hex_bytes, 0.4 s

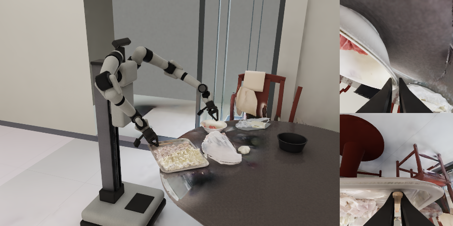R -78 805 1643, 50 85 17, -31 -1 95, 7. L 327 762 1952, 39 81 -44, 30 35 89, 8. Camera 820, 0 34 94, 100 0 0

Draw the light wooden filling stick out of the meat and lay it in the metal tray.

8048088067EF808804C6F8017FC7FA8038047F1A39
